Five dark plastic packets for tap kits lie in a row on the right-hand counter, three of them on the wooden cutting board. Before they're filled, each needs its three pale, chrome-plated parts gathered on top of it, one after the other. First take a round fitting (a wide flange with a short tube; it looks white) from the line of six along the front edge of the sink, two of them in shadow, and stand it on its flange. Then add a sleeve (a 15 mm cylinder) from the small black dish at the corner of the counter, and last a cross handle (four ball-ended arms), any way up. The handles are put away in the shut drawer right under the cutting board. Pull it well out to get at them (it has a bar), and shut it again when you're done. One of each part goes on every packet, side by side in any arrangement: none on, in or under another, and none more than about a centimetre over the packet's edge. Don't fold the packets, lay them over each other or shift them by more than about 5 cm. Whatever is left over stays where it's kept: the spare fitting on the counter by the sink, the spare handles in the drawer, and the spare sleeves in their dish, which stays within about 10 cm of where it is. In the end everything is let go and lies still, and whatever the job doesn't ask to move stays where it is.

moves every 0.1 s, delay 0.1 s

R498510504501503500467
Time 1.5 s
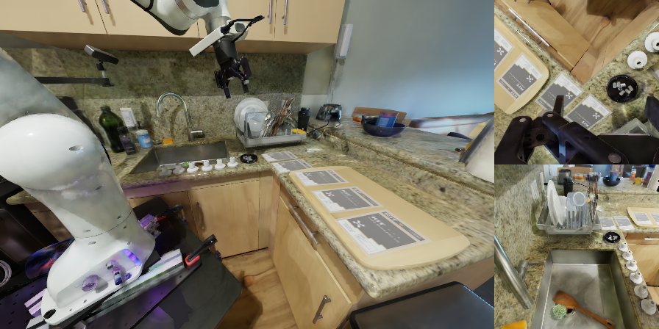C527 R492510403523597495421522558085e405441310

R496520508502506500467
R493533513504511500470
R490543517506514500480
R488547518506515500490
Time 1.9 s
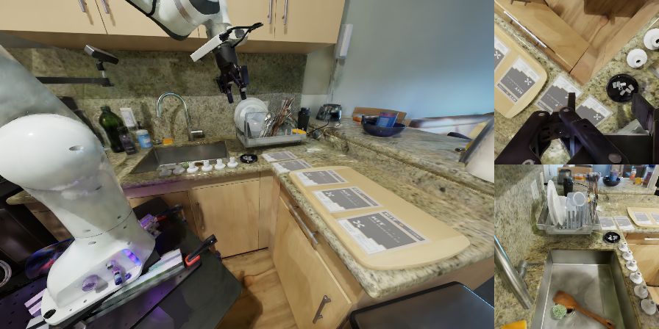C527 R492515405522597495425521562057e406441312

R487548518507515500500
R488547517507516500500
R488545516507516501500
R488546516507516501500
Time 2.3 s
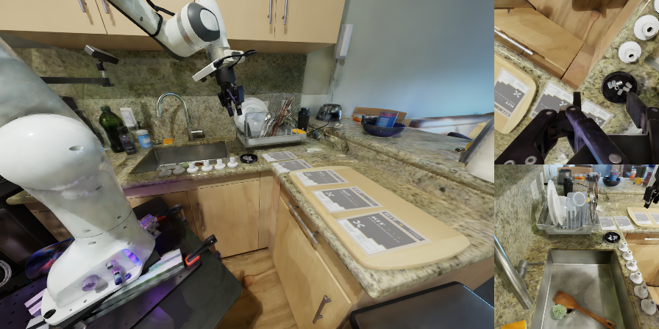C527 R489529411522598497434517573051e408441315

R489546517507516500500
R489546517507516500500
R490546516507517500500
R491546516507517500500
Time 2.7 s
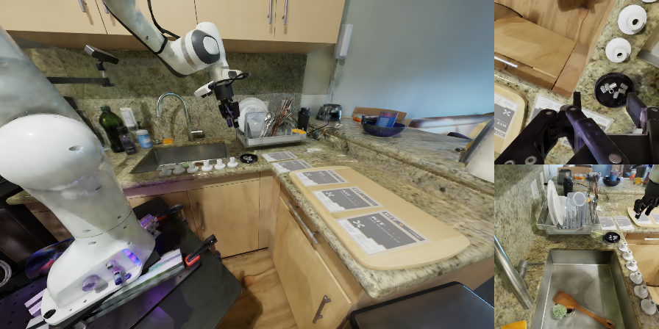C527 R485542416521598499446512583051e411441320

R492545515506516500500
R493545513506516500500
R495542511505514499500
R498533507504512498500
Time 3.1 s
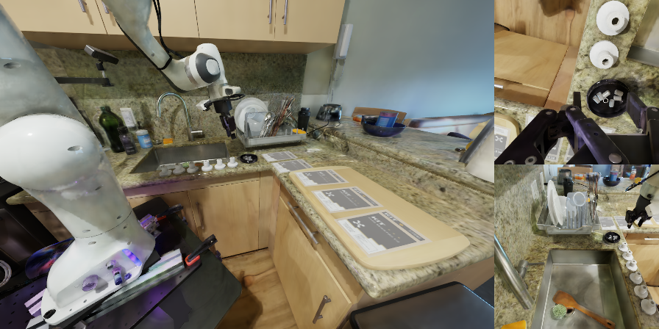C527 R482555421519598502459506591051e415442325

R500528505504510498500
R501523503503508498500
R501520501503507498500
R501518500503506499500
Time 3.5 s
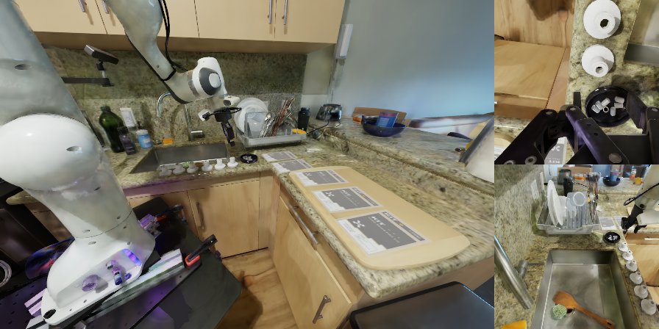C527 R481563423520598503467504594051e419442329

R501514500502505499500
R501512499502504498500
R501510499502504498500
R501510498502504498500
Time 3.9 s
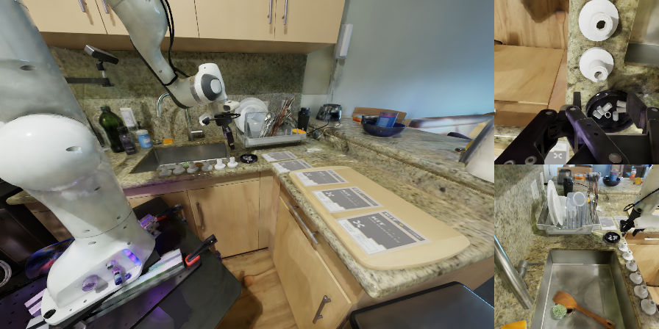C527 R481568423519598504472502596051e421443332

R501511498502504499500
R501511498502504499500
R501508498501503498500
R501505498
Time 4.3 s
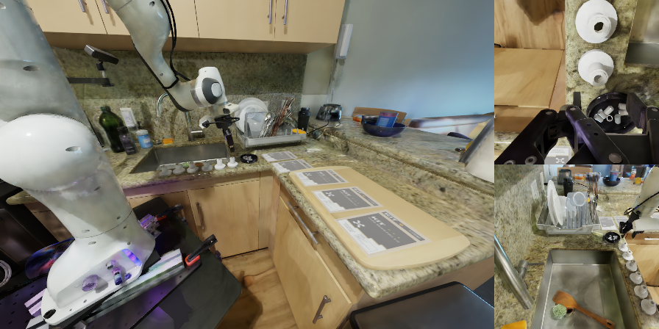C527 R481570424519598504475501597051e422443333

R501502498
R501501498
R501501498
R501501498
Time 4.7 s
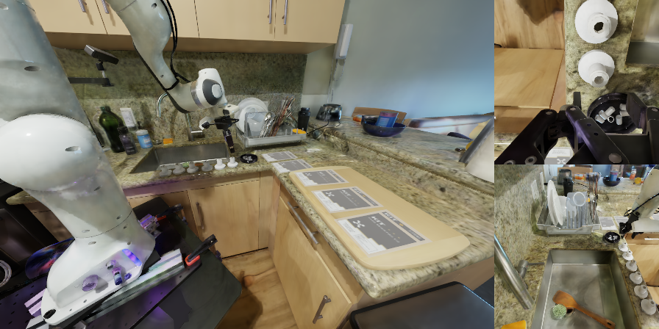C527 R481572424520598504477501597051e422444333

R500500498
hold
hold
hold
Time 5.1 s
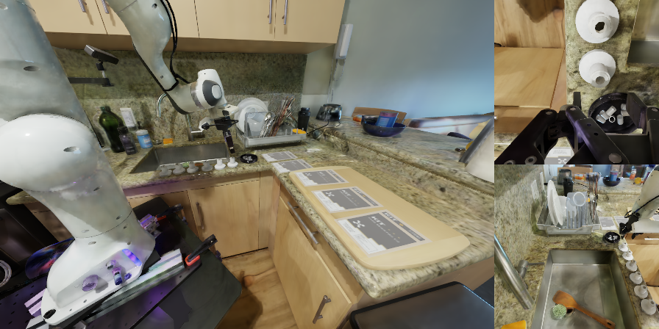C527 R481572423521598504477501597051e422444333

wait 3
R499509499
R498519499
R498520499
R498524501
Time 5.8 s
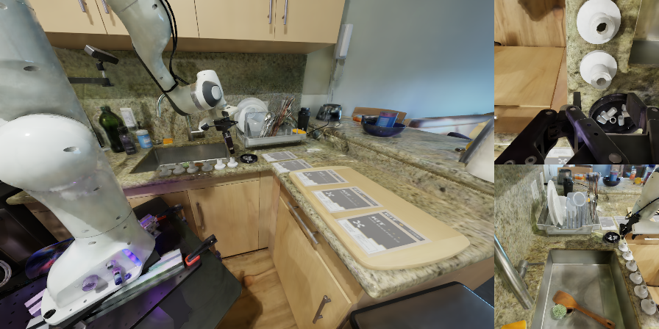C527 R480574423522597505477501597051e423444334

R500524502
R501524503
R501522503
R502519503
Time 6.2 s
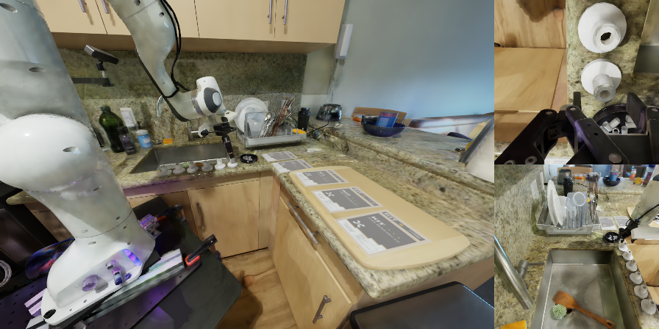C527 R480579422522597505477501597051e425445336

R503517503
R503516503
R504515503
R504516503
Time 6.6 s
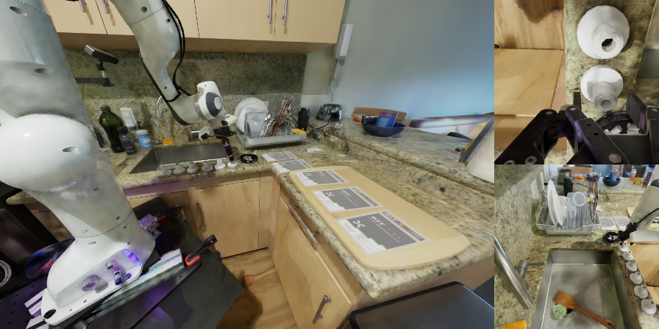C527 R479582422522597505477501597051e427446338

R504513503
R504510503
R504507503
R504506503
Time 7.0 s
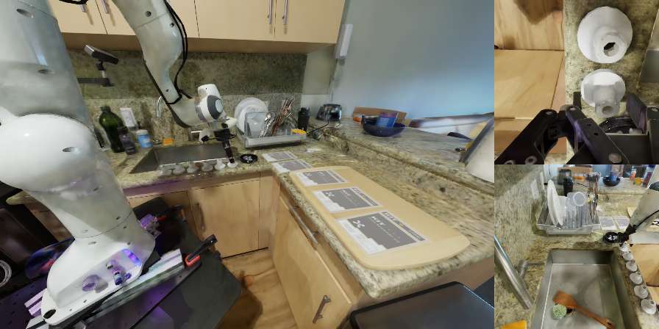C527 R479585422522597505477501597051e428446339

R503505503
R502503504500500501460
R501502504500500501460
R500500504500499501460
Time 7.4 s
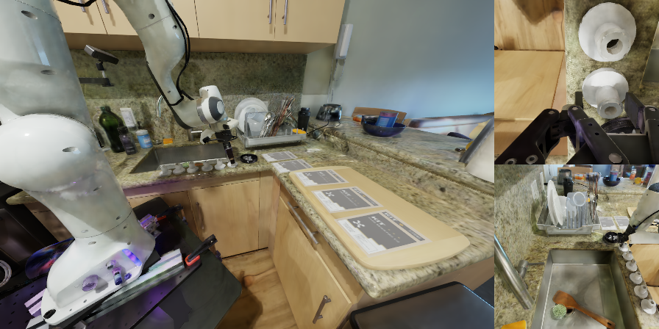C527 R480586422521598505477500597048e430447340

R499500502500499500462
R498499500500499500472
R498500499500499500473
R499499499500500500473
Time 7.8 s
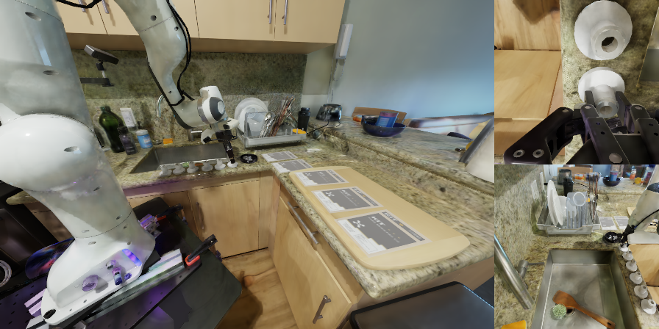C527 R480586423521598505477500597026e430447341

R499499498500500500473
hold
hold
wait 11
R500489501
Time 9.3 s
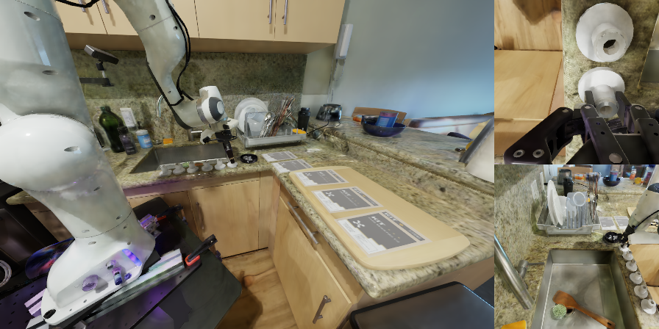C527 R480586423521598505477500597026e429447340

R501479501
R507466496
R512456489
R522463478
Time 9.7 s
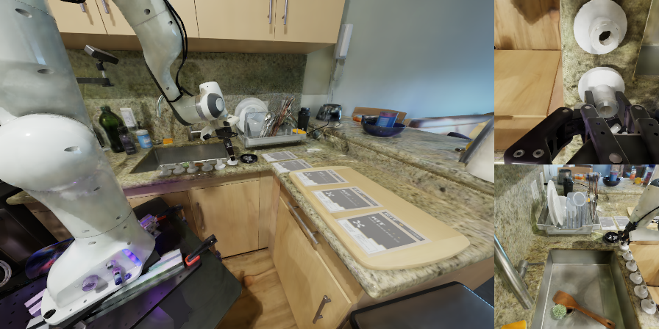C527 R481583423521598506477499597026e428446338

R531475469
R536488463
R538497461
R538501463
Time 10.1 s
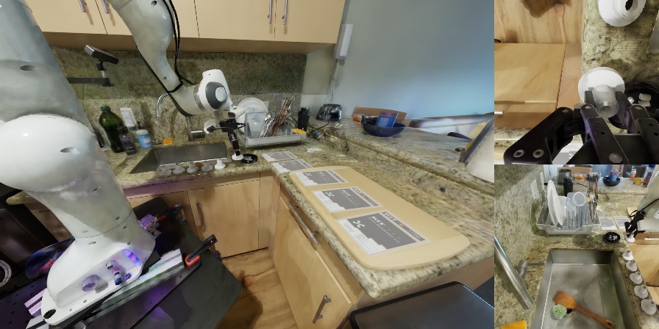C527 R489573416522597506477499597026e423443331

R537501467
R538501469
R538500470
R538500471
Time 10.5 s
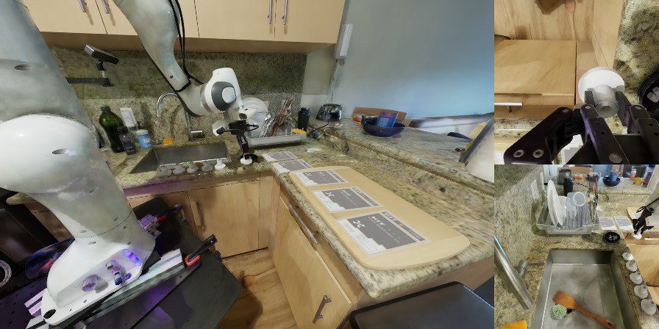C527 R500573405521598505477500597026e424443329

R539500471
R539501470
R539502471
R540502472
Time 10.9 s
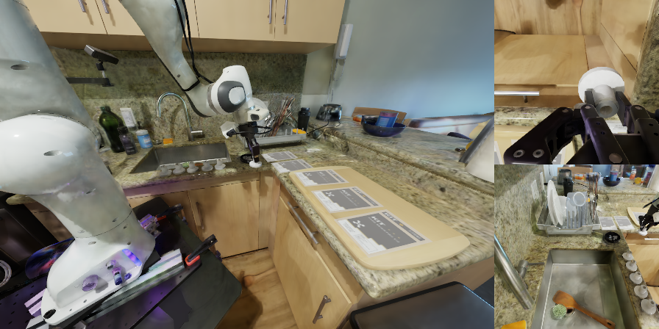C527 R511572396521598505478500597026e426443327

R542503472
R543504474
R545505474
R546505474
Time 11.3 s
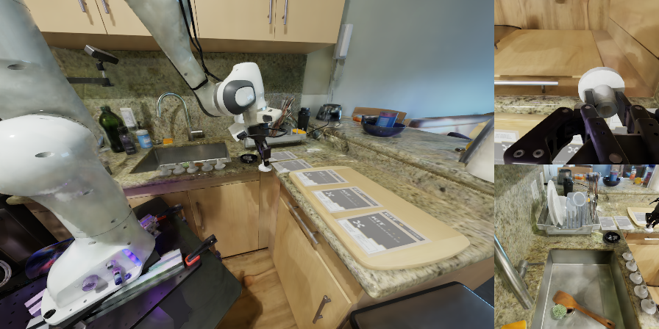C527 R520572386522598505478500597026e428443326

R547506475
R548506475
R548506475
R548506475
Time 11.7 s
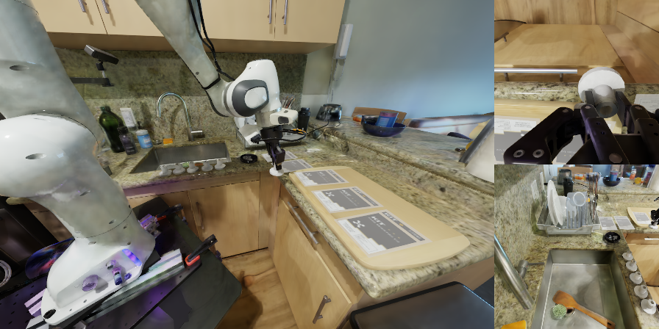C527 R531572376522597505478500597026e432444326

R548507474
R549507473
R548507473
R548507472
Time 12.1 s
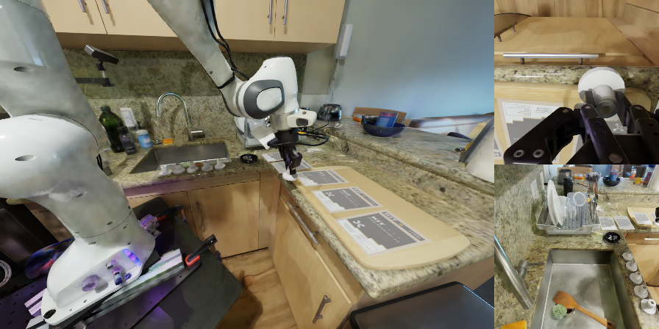C527 R542571367522597506478499597026e437446326

R548507472
R547508472
R547508472498499503490
R547508471498499503490
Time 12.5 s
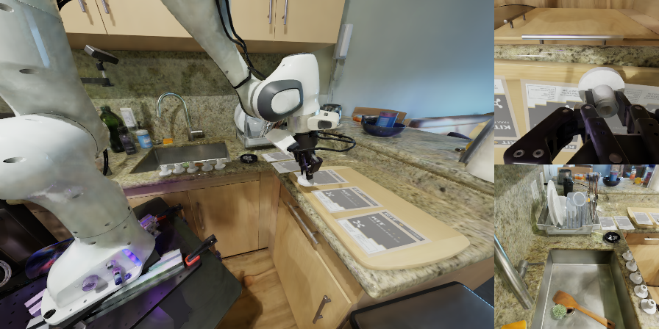C527 R553571358523597506478499597026e443448326

R546508472499499503490
R547508472499499503490
R547509471499499503490
R546509471499499503490
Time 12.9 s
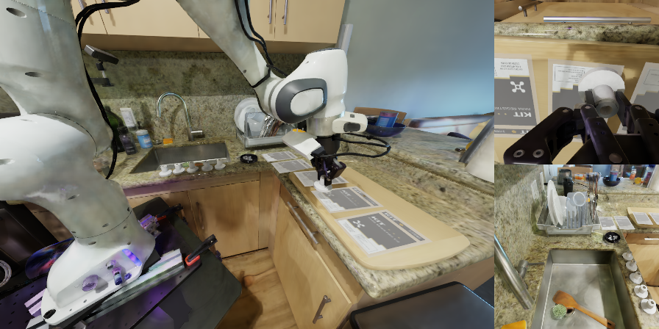C527 R564571349523597506478500597026e449451326

R547509471
R547510471
R546510471
R547510471
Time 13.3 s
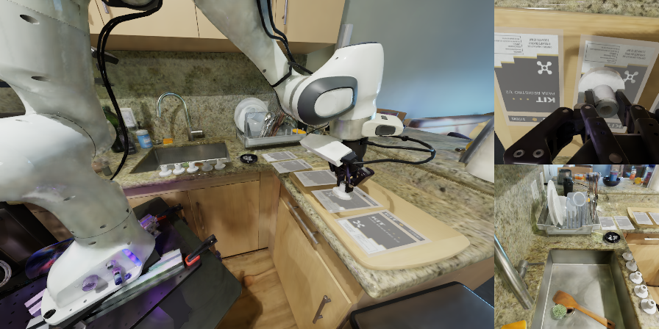C527 R574571341523597505478500597026e455454325

R547510470
R547510471
R546511471
R543512473
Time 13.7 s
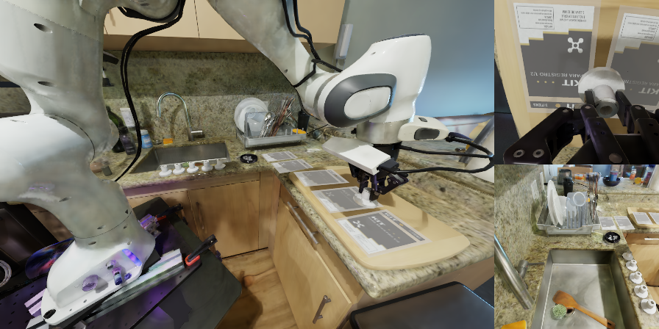C527 R585571332523597505478500597026e462459323

R539512476
R535513480
R527512486
R521516491
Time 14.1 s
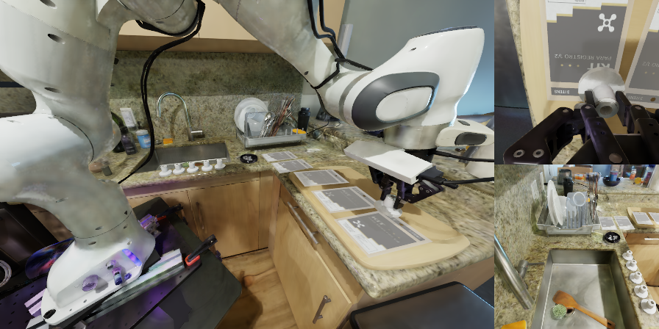C527 R595571323523597504477501597026e469465321

R515519494
R512521496
R510522496
R509519497
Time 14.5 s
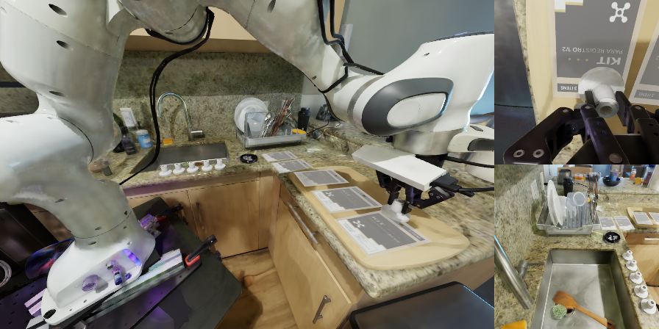C527 R598573321522597504477501597026e473468321

R508518497
R507518498
R506518498
R506517498
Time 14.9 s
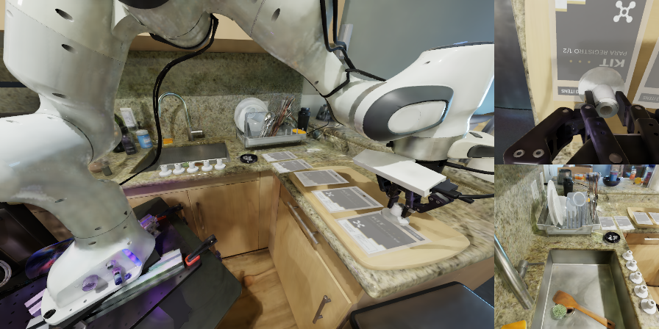C527 R599576321522598504477501597026e474470321

R506515498
R507512498
R507511498
R507510499
